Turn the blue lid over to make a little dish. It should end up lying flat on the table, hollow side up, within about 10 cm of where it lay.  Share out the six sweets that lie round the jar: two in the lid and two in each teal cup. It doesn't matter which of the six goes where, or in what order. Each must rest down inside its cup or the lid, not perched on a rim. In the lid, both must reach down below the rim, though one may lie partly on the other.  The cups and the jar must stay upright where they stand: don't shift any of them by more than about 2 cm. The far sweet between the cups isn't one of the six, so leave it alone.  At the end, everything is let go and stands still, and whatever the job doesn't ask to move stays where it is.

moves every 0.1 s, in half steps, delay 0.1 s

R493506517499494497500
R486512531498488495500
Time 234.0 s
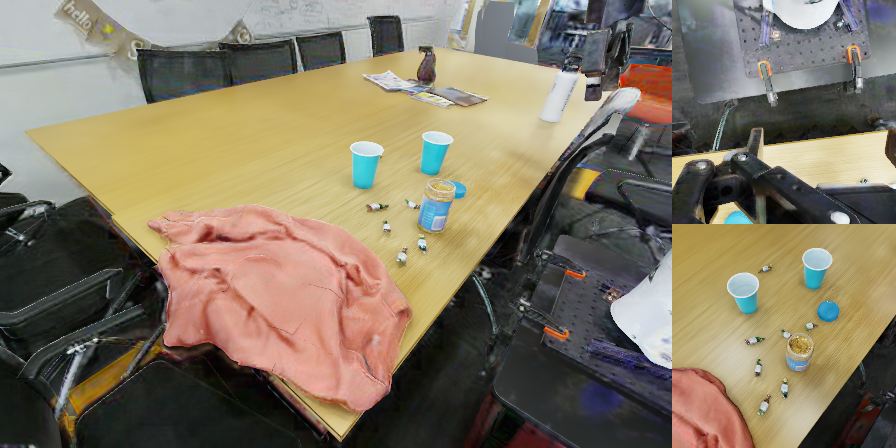C537 R616542398523595478426502432088e683471328

R477528553497478490500
R470540572496470488500
R471536570497472486500
R469542574497472486500
R467544579497470486500
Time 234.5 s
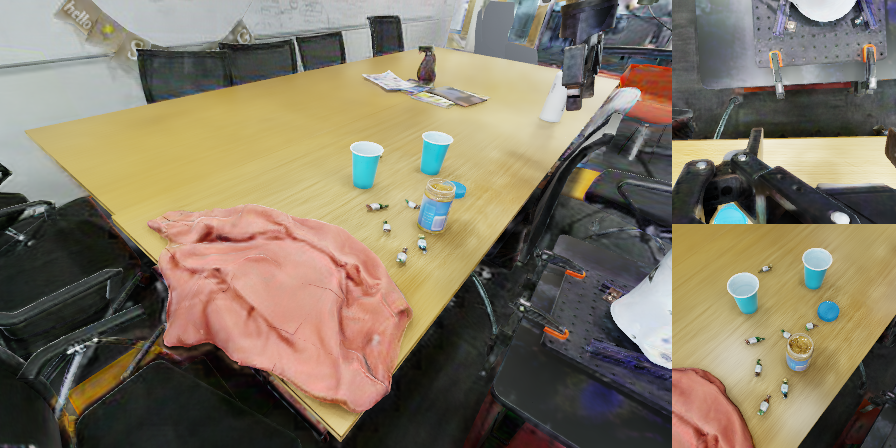C537 R612549405529594480435504424088e676468335

R467548584497468486500
R467550586495466485500
R466554588495464485500
R466554588495464485500
R464556587496464483500
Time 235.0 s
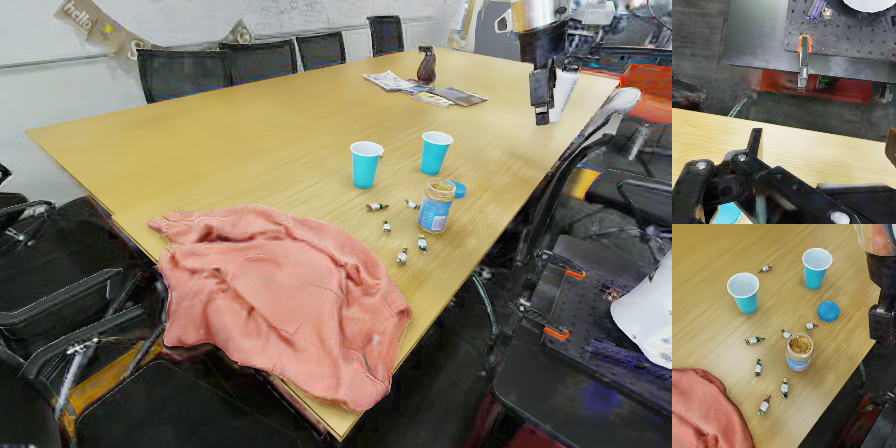C537 R607559418540590485451507413088e663464347

R464556587496466483500
R464556587495466485500
R464556587495466485500
R466558588495464485500
R466558588498464484500
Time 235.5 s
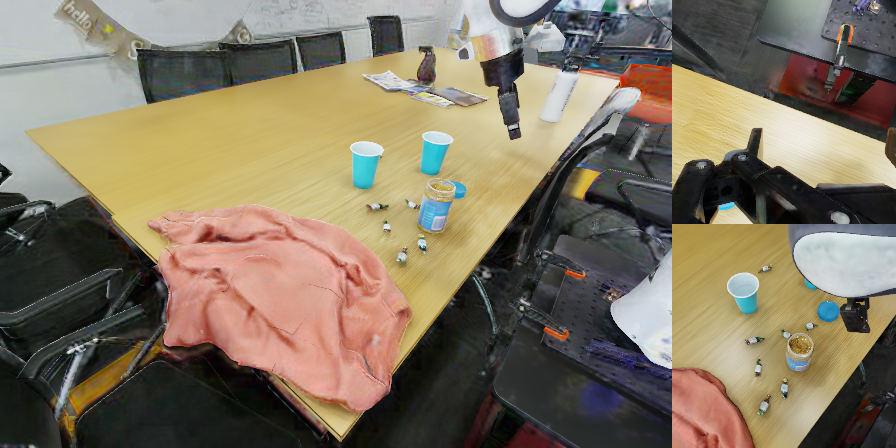C537 R602571430550586491470508405088e648465360

R464558587498464484500
R464560587498466484500
R464558587495466485500
R464560587495466485500
R464560587497464486500
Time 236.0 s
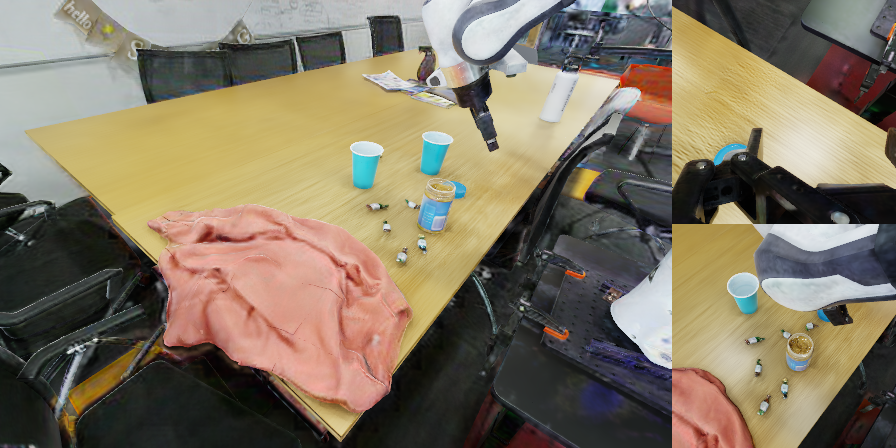C537 R597583443558581500491507401088e634469371

R464562587497464486500
R465562585498464484500
R466562583498466484500
R466562581498466484500
R473544565498474489500
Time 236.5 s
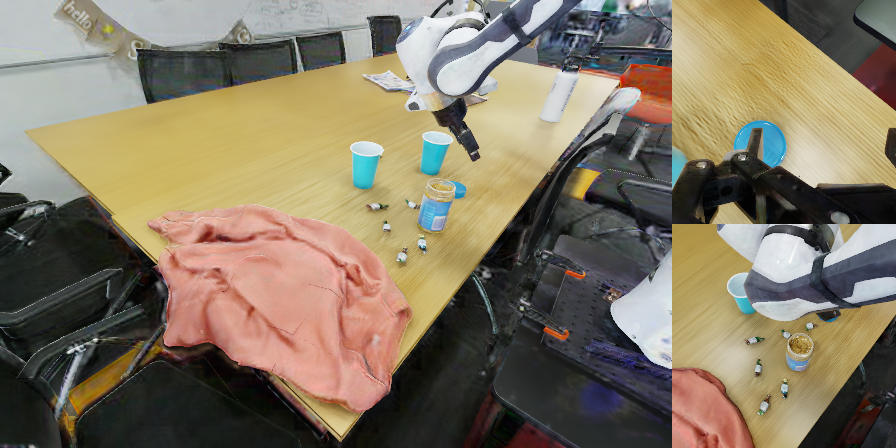C537 R592595456563577511512504401088e623477380

R475538559497478490500
R479530554499480491500
R480526552499480491500
R484526547500482494500
R486522542500484494500
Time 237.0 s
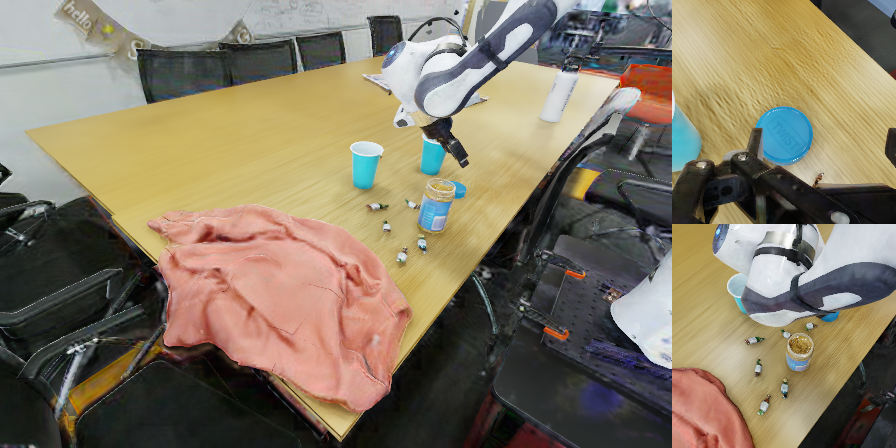C537 R589603463566573517524502403088e616483386

R490518537500486496500
R491514533500488496500
R492512531500488496500
R495510530501488496500
R495512530501488496500
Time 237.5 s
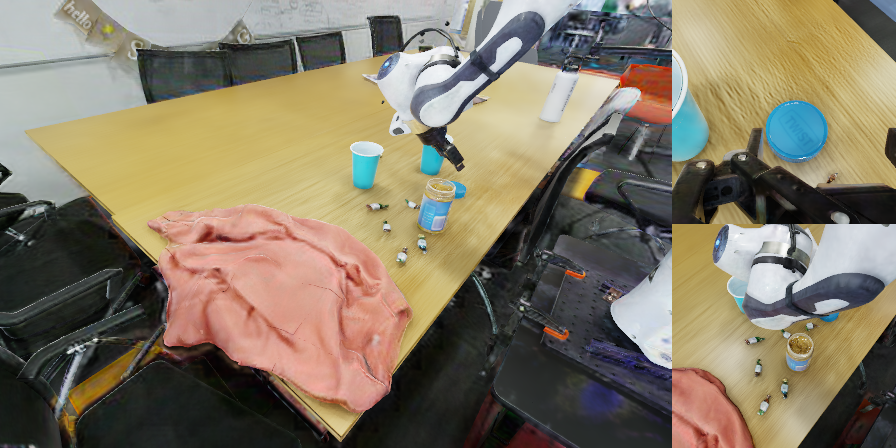C537 R588608467567572520529500404088e613487388

R495510528501490496500
R495506524501492496500
R494500521501494498500
R494496521501494498500
R495494519
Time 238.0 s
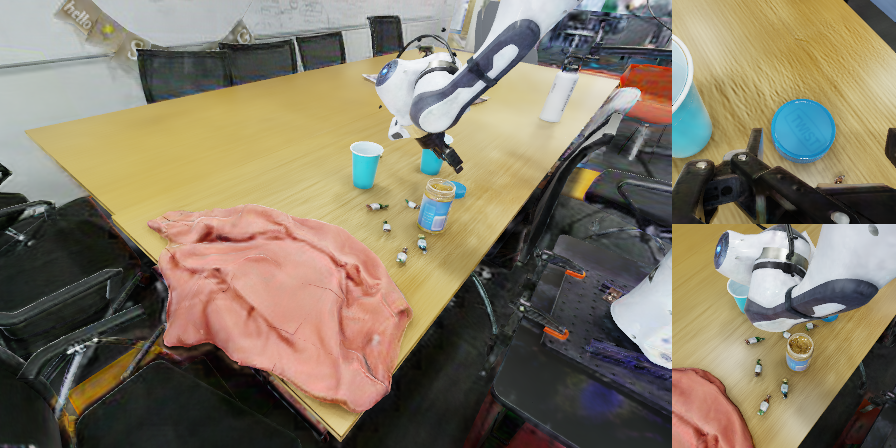C537 R588610468567571522532499405088e612488389

R495494518
R497496514
R496498509
R499500504
hold
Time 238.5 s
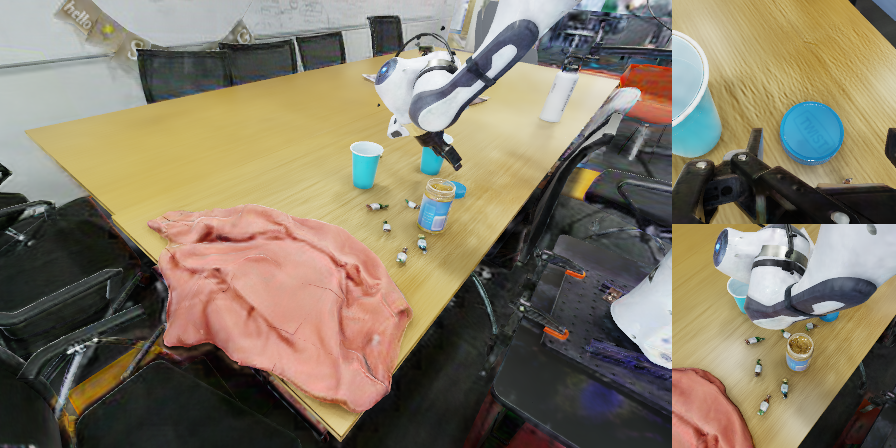C537 R587609470567571524534499406088e612488389

hold
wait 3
R511518498
R522536498
R532556500
R537564499
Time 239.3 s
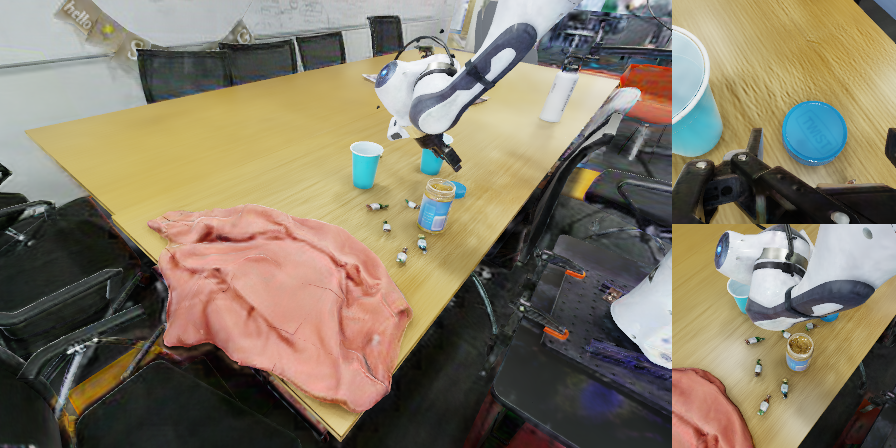C537 R588611471567570524535499406088e611489390

R535562499
R529554496
R525542497503504503500
R519534496503504503500
R517526496503504503500
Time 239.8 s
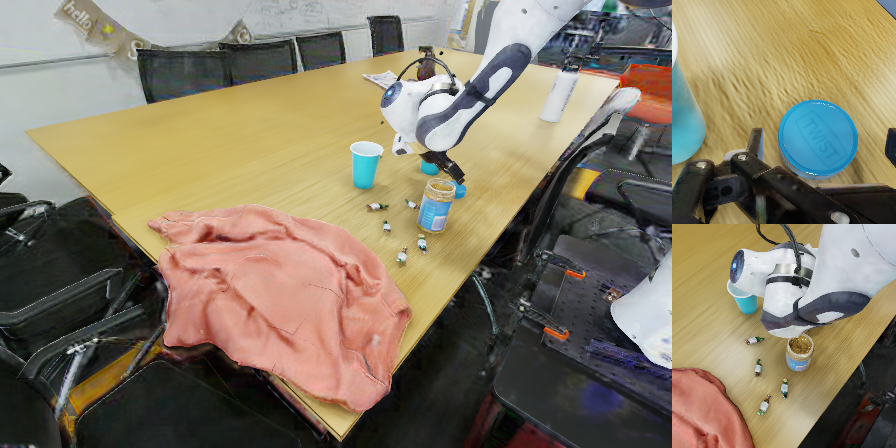C537 R593622472567570524536498407088e609493392

R515522495503504503500
R515522495503504503500
R515522495503504503500
R515522495503506503500
R513518494503506503500
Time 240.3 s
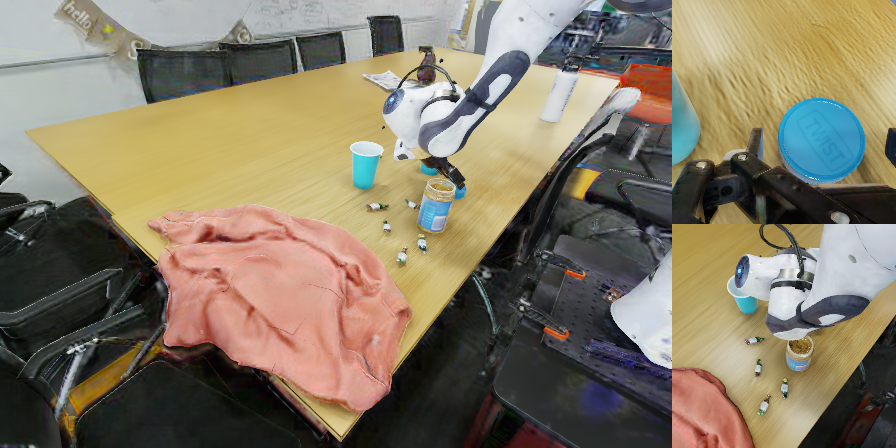C537 R594625472567570525536498407088e609494394

R510512495503504503500
R508508495
R507504494
R507504492501506503500
R507504492501506503500
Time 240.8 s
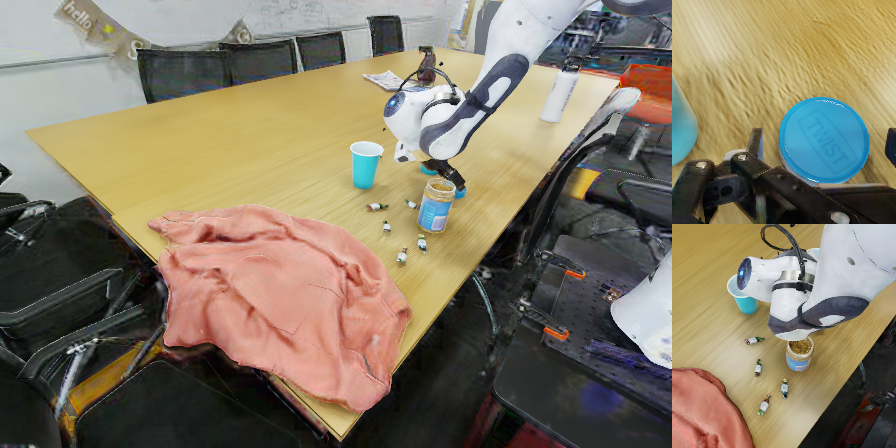C537 R595627473567570525536499407088e609495394

R507504492
R503502493
R500500494
R498498495
R498496495
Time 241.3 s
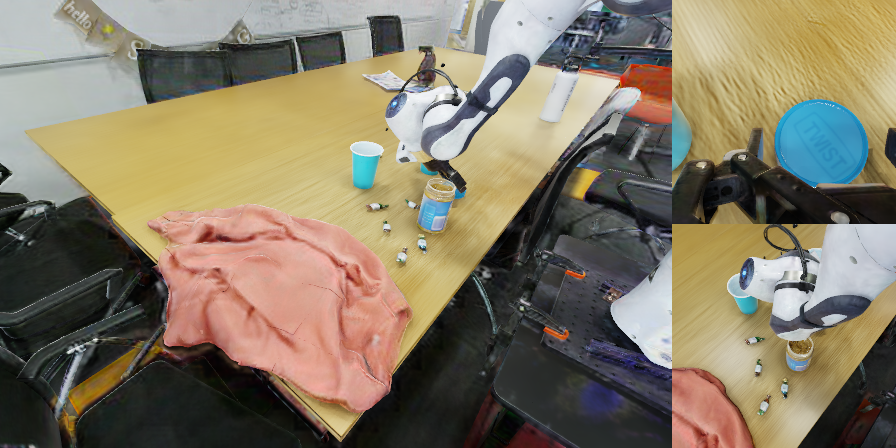C537 R596628472567570524534500406088e609495395

R499496497
R499494497
R501494498
R503494499
R503496499
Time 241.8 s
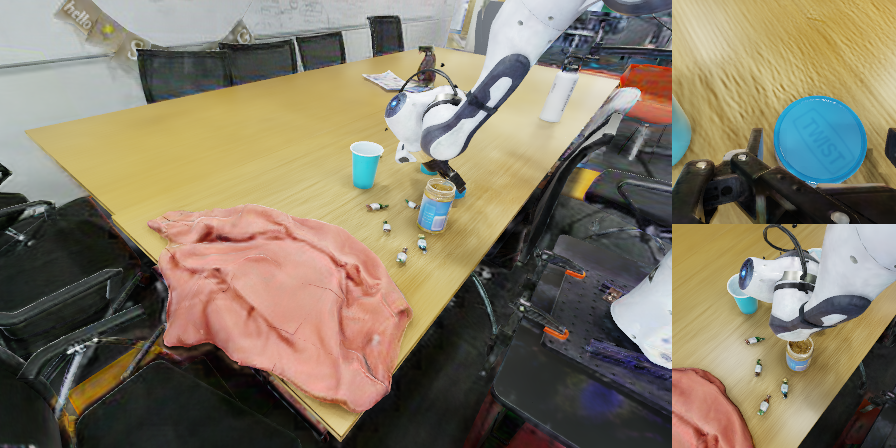C537 R595628472566571524534500406088e609495395

R503498499
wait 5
R507516503
R515532506
R516540508
R515546512
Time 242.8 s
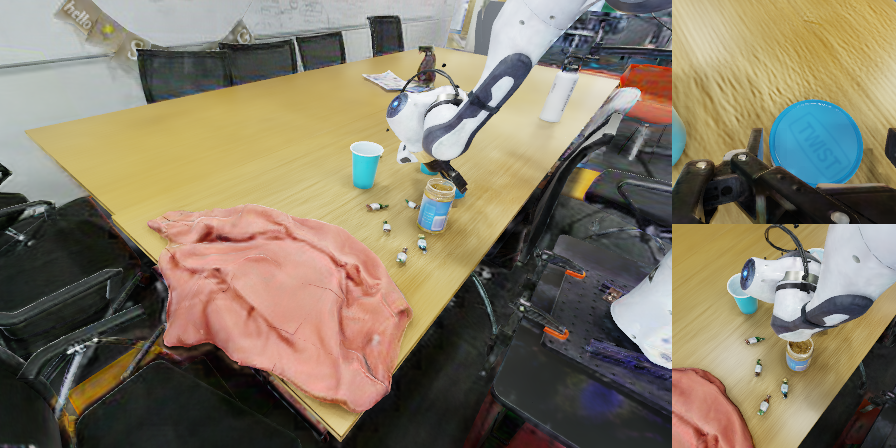C537 R597628471567571523534499406088e610495395

R510544513
R506538513
R499528513
R498520512
R495516513
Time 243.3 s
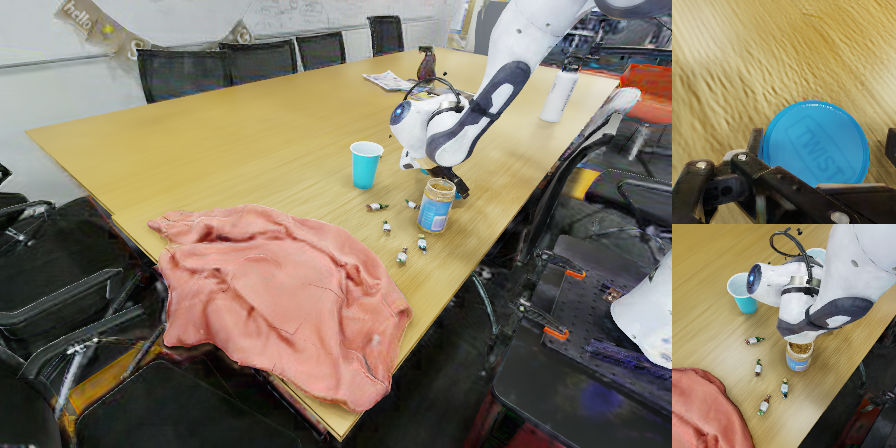C537 R599632471567571523534498406088e609497397

R495514513
R495514513504498500460
R498514512503498499460
R498512512503500499460
R498508510503500499460
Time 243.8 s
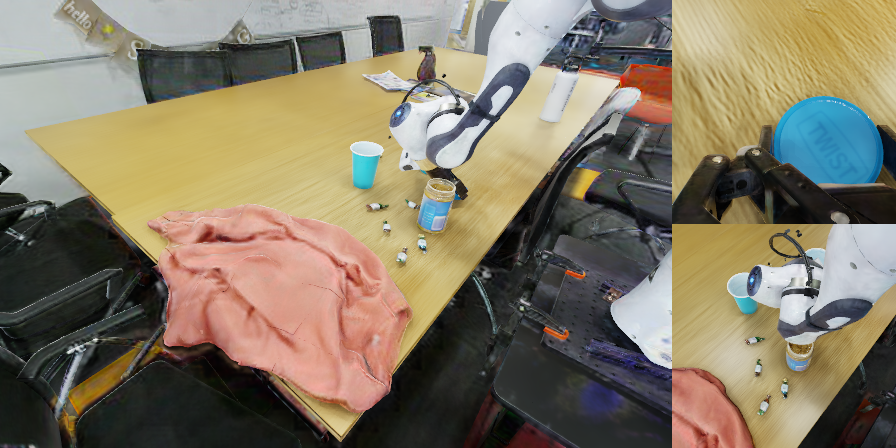C537 R599633472566571524534499406074e609497397

R497500507503500499460
R497502507503500499460
R498502506500500500460
hold
hold
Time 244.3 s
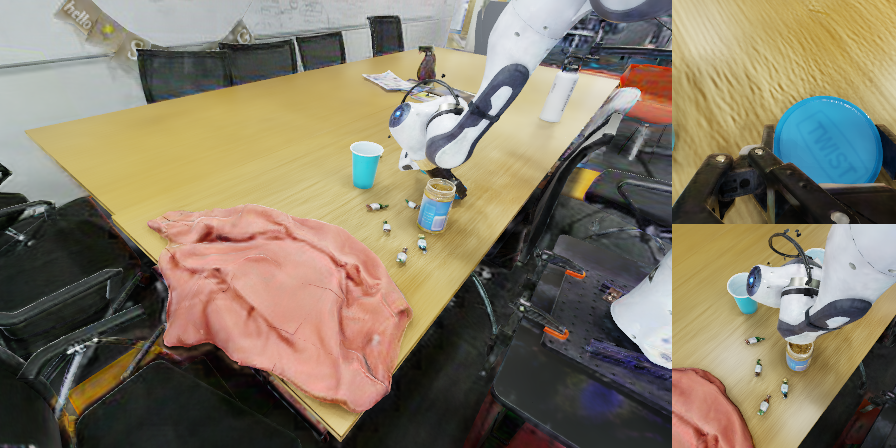C537 R599633473566571524535500406072e610497397

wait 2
R500494500499500504490
R503488499497500507490
R508482497493500519490
R514474492488500532490
R521468485481500542490
R525462473476500551490
R527458463475500554490
R523456457474500556490
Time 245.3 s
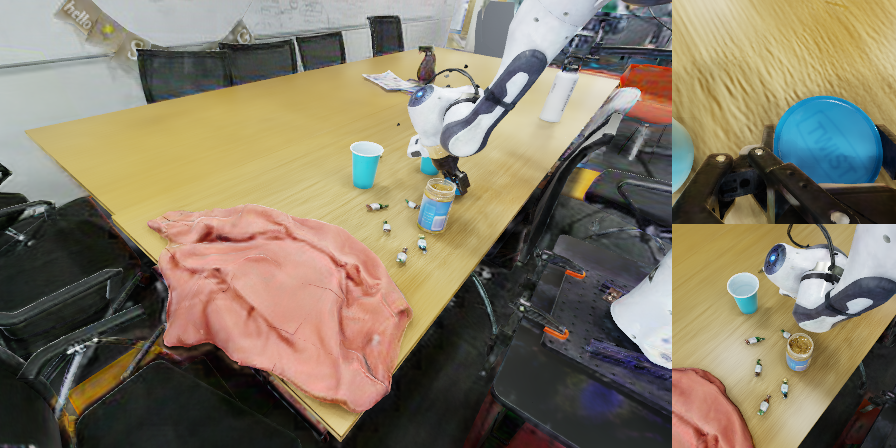C537 R600632476551583520534502406072e617492398

R520454454476500557490
R514456454476498557490
R511458455476498555490
R510462457478496556490
R507464460480496557490
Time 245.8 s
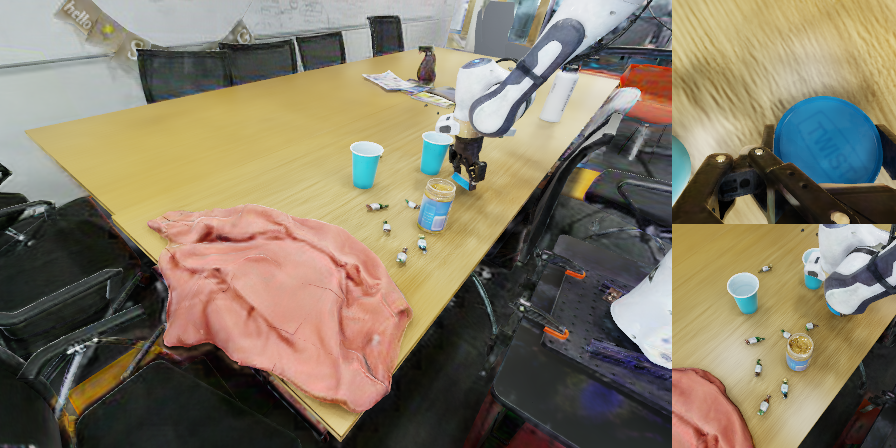C537 R603628474519598507533500405072e634483398

R506468464481496555490
R507470466481496555490
R503472469483494554490
R501474470483494554490
R498478471483494554490
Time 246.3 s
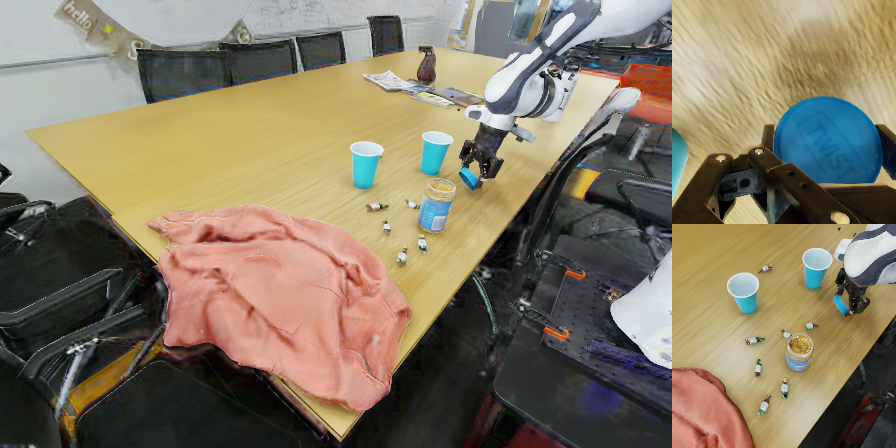C537 R605626472484599495532500405072e648481399

R493482469481494555490
R487486472480494557490
R483492478479494559490
R478492485479494560490
R474494490481494555490
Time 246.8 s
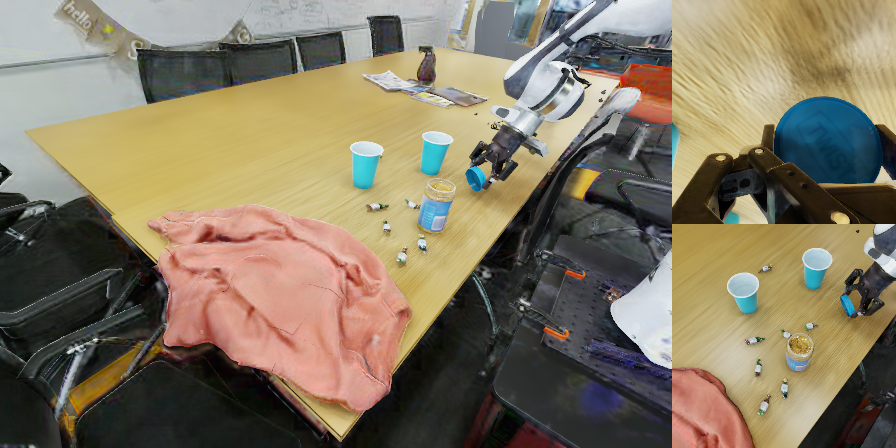C537 R608625469455588484532500405072e661482402

R471494493484496552490
R467496496489496541490
R467498496493496529490
R468494494496496520490
R468486494498496516490
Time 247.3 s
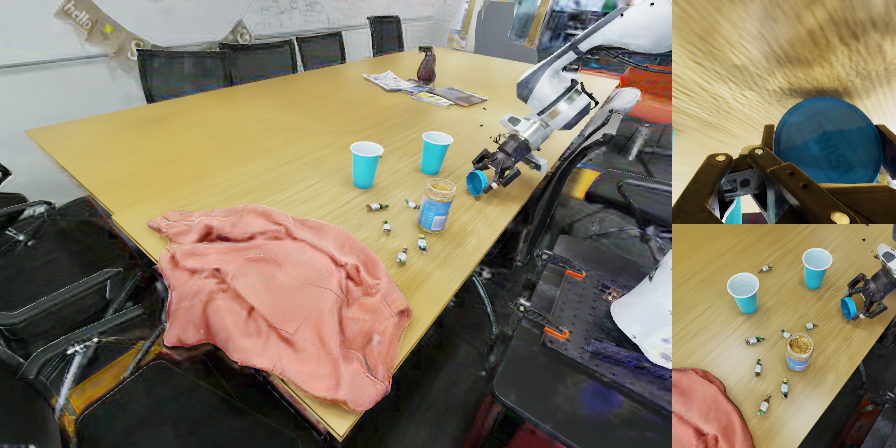C537 R608628469438575478532498405072e670490408

R471478491499496513490
R478476491500496511490
R480476490500496511490
R480478490500496511490
R487480490501496509490
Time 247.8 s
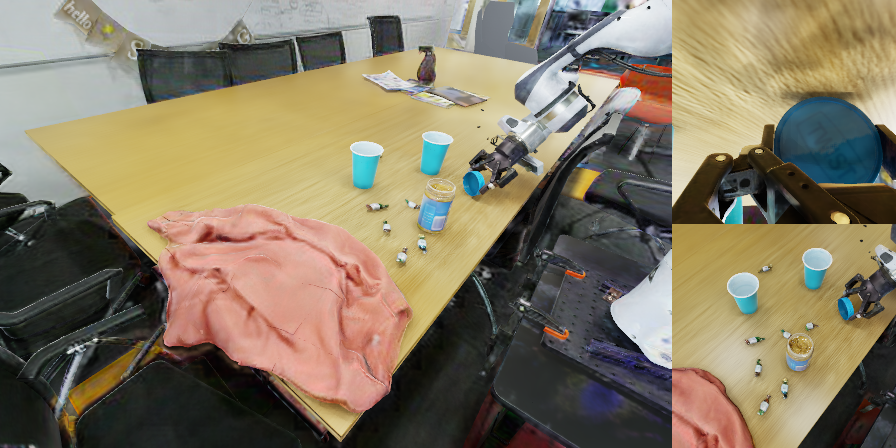C537 R605628469435573477533499406072e671491409

R494486493
R500490496
R501494496
R503494497
R501496498
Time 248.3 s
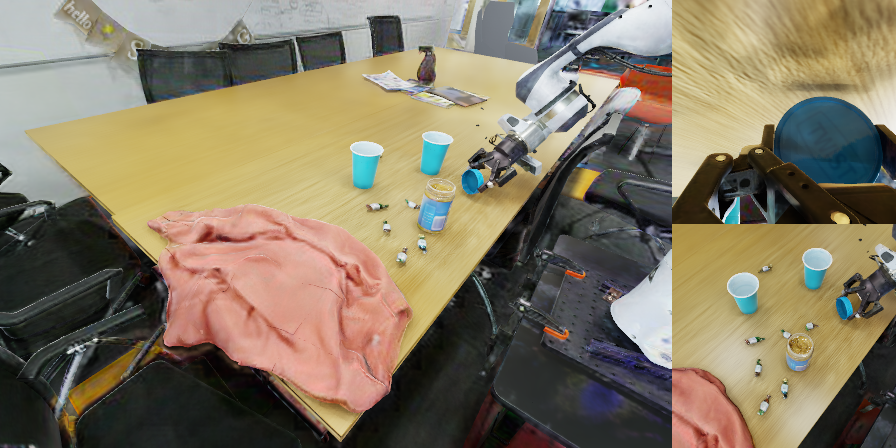C537 R604626468433570476534501406072e671491409

R501496496
hold
R501500496
R502502494
R501504496
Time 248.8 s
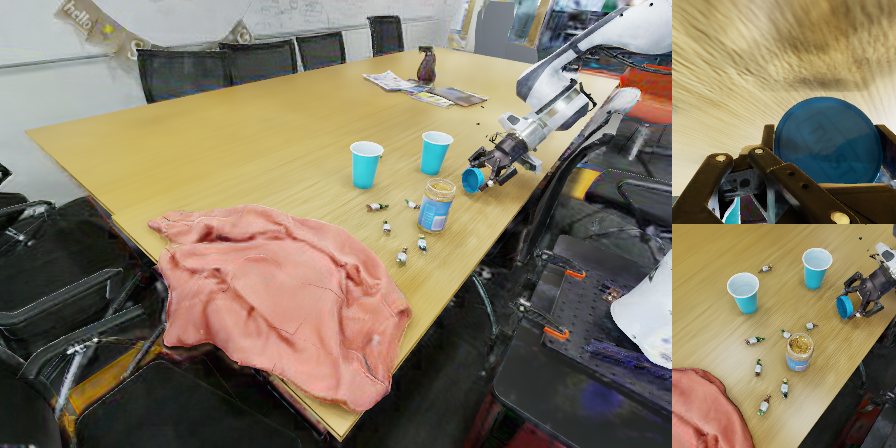C537 R604625468433571476534501406072e671491409

R501504496
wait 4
R501508503
R501514503
R501518503
R501524503
R500522504
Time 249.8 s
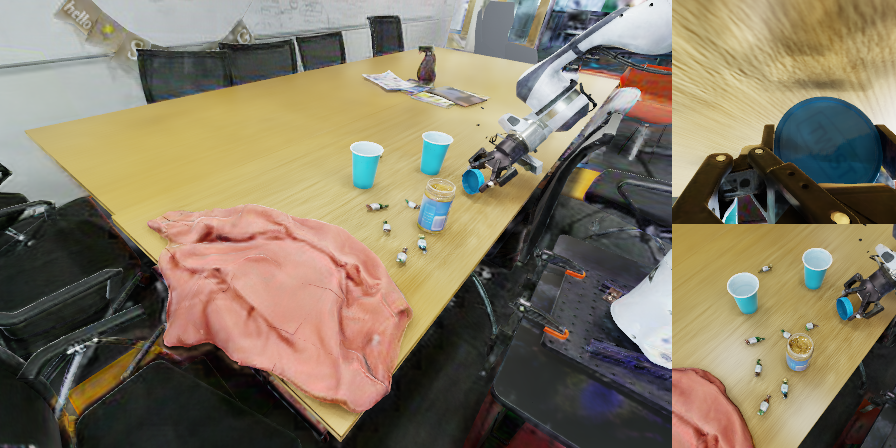C537 R604625467433570476535500406072e671490409

R500522504
R500520506501502498516
R499520508501502498516
R499520508501502498516
R499520508501502498510
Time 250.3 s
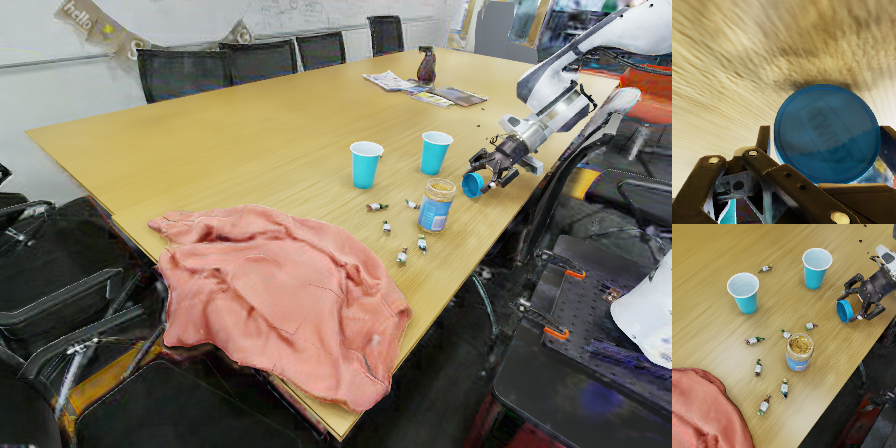C537 R604626467433571476534500406083e671491409

R497518507
R495514507
R495508507
R497502507
R499498508
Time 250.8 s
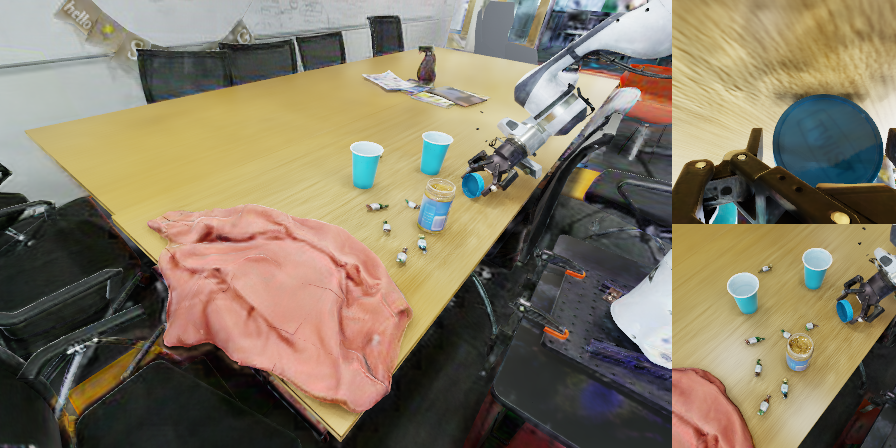C537 R604629467434571476534500406088e671492410

R500496504
hold
R501492498503498493500
R501486498507498483500
R503482497511498466500
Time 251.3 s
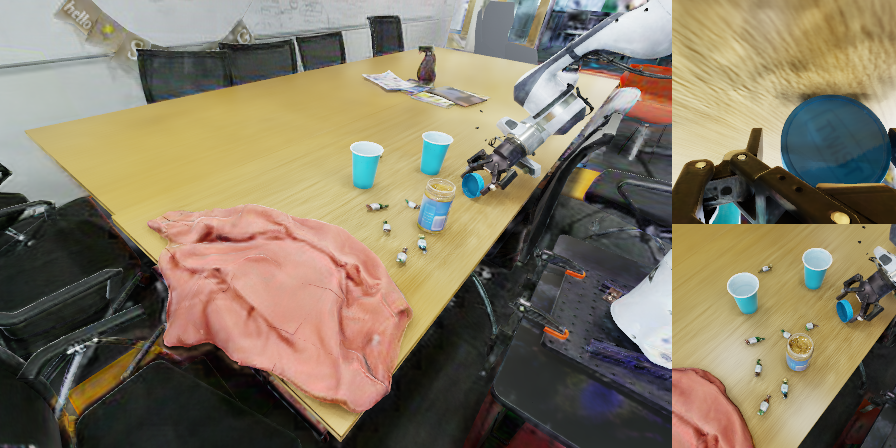C537 R604628468434572477534501406088e670491410

R507476492514498452500
R512474485518498443500
R514470480519498439500
R519472478520498437500
R526476478522498438500
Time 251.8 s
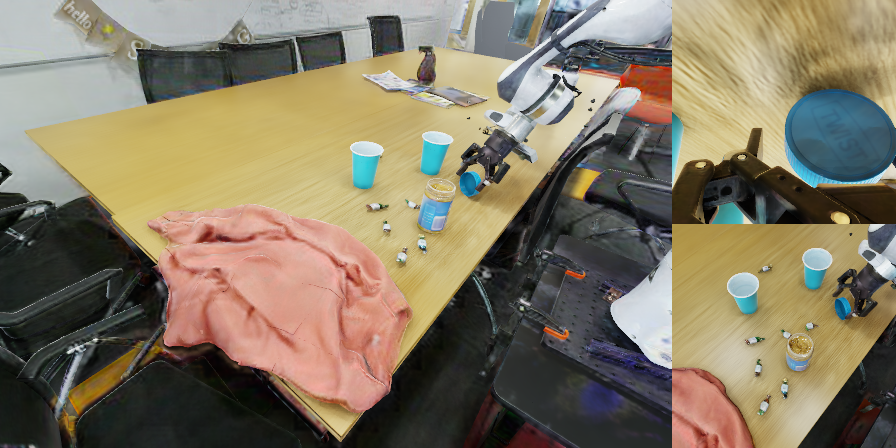C537 R602627471455588484534501406088e659486405

R528480479521500440500
R527482480521502441500
R526486482521502441500
R524486483522502444500
R521488485524502445500
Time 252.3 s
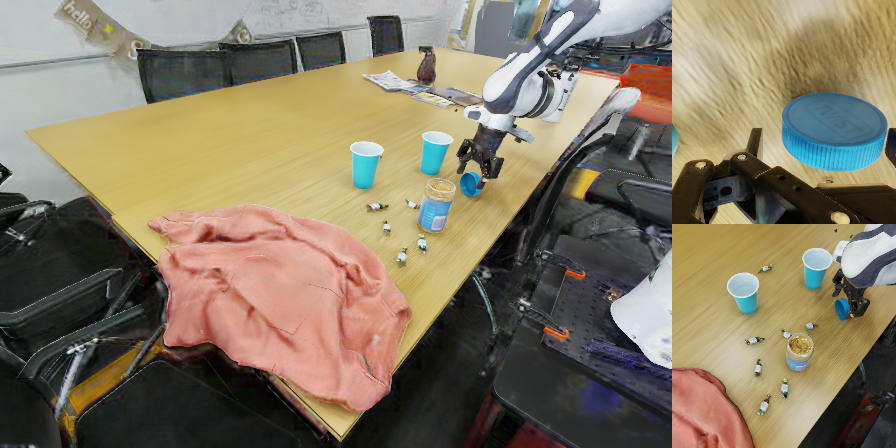C537 R603626470490599495535499406088e645480397

R518490486523502447500
R518494486521502446500
R520494486519502445500
R523496492520502443500
R520498499521502441500
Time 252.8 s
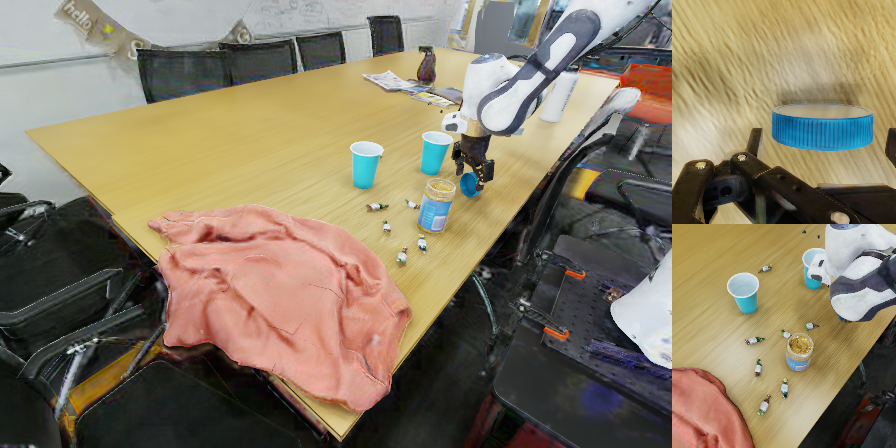C537 R604625468523597509535500406088e633479393

R518506505521502441500
R516514508521502441500
R515518510521502446500
R515520512520502450500
R514520514516502459500
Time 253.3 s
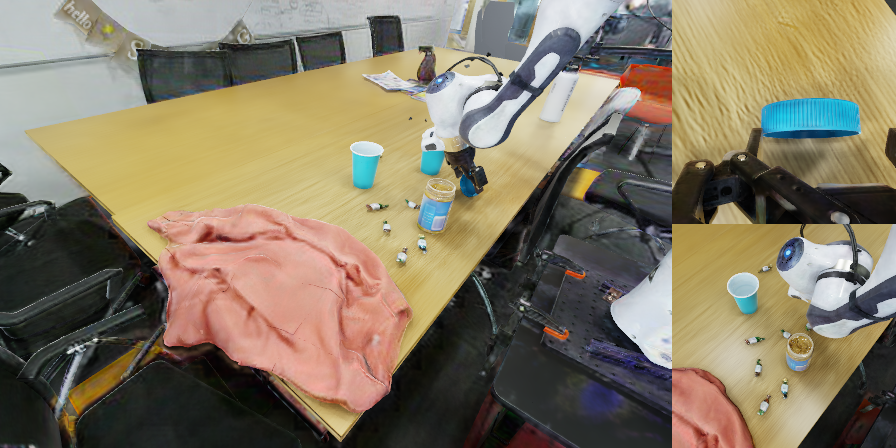C537 R605625466553582519535499406088e622484391

R513518516513500466500
R515512517509500478500
R518506515508500486500
R518500514506500490500
R518496509505500491500
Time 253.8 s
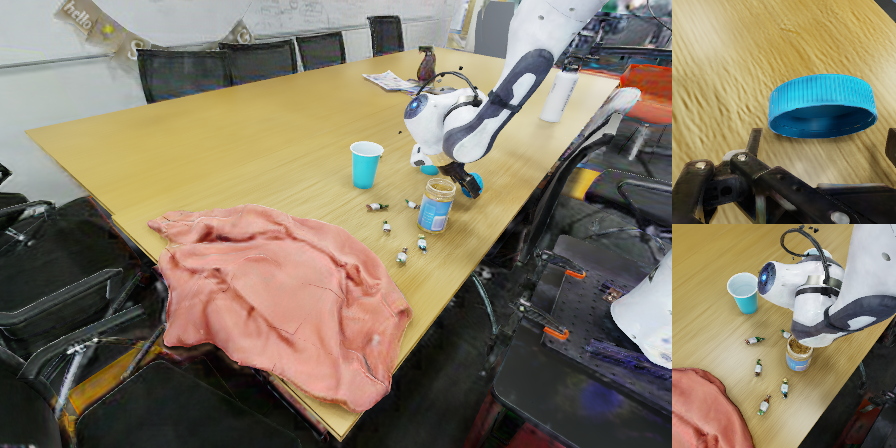C537 R604629467564573523535499406088e614490393

R517494507503500493500
R514496503503500493500
R512498502502500494500
R506500500
hold
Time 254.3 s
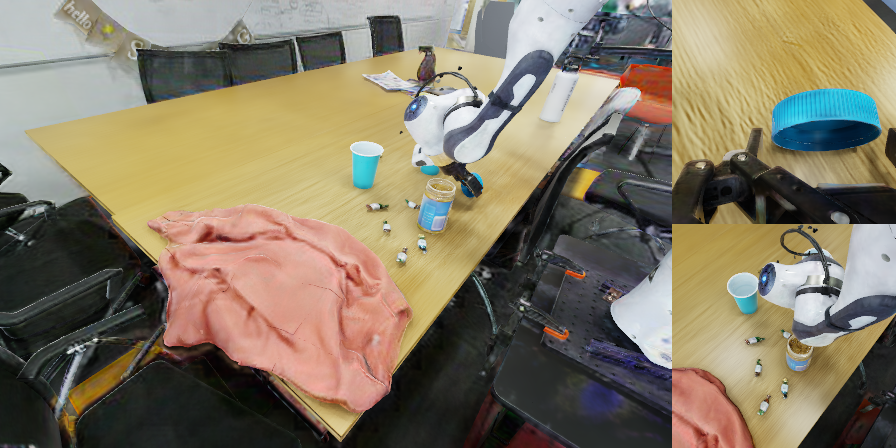C537 R606628468566571524534500406088e613490393

hold
hold
hold
hold
hold
hold
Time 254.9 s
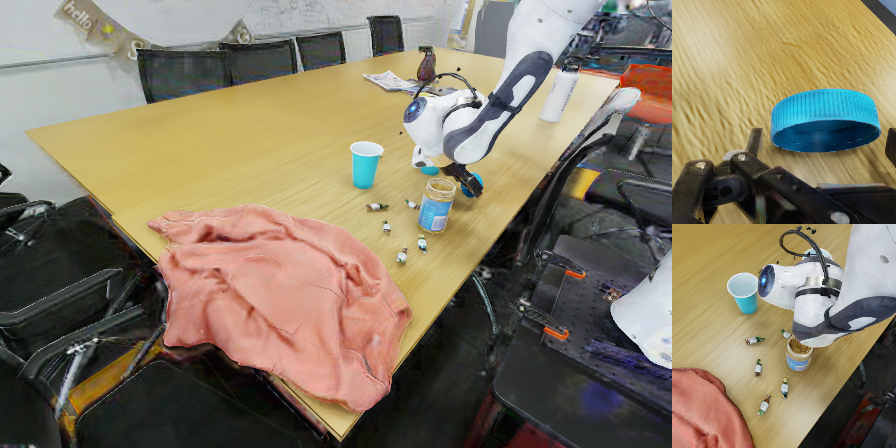C537 R606628468567570525535500406088e613490393

hold
hold
R506500502
R511500504
R509500504
R506500500
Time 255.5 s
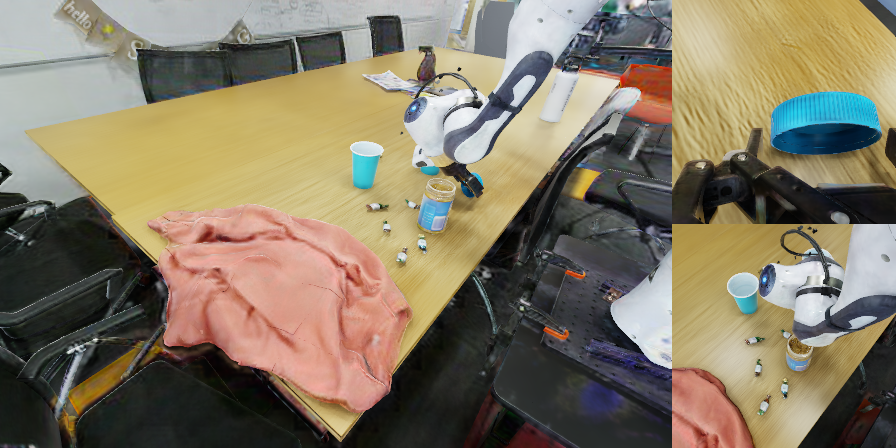C537 R607628468567570524534500406088e614490394

hold
hold
R499500497500498500460
R501500498500498500460
R501500498500498500460
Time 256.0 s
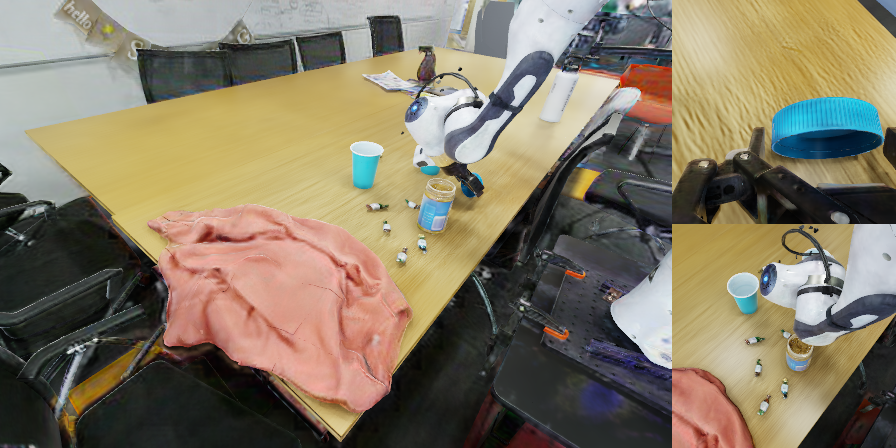C537 R607628469567570524534500406081e614490394

R501500498500500500460
R501502496500500500460
R501502496500500500460
R501502496500500500460
hold
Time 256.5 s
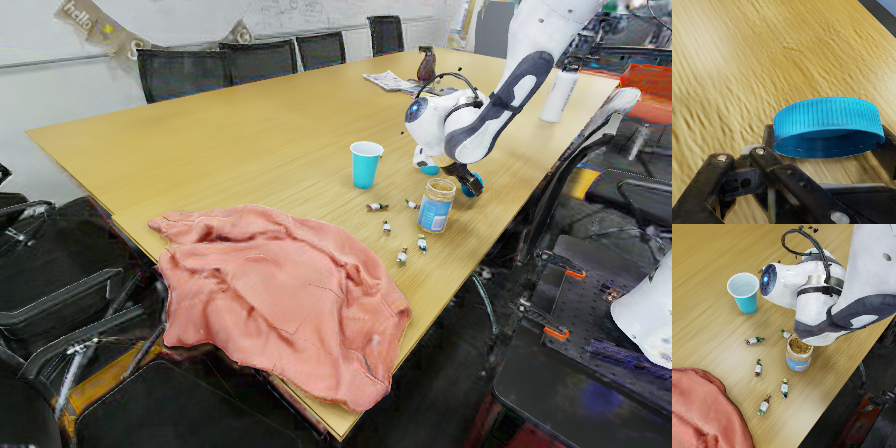C537 R607628469567570524534500406071e614490394

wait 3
R500494496499500504490
R500488496497500507490
R497484497492500521490
R494480498487500534490
R493478497482500547490
R493474497479500554490
R491472495478500558490
R490472492477500560490
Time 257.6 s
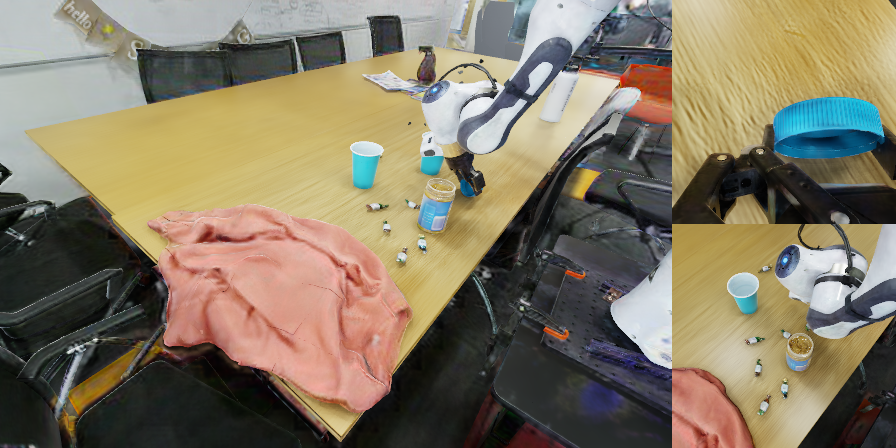C537 R607628469552583519534500406071e621485394

R488474491477500560490
R488476493479498559490
R486478497481498559490
R487478499482498557490
R487480501482496557490
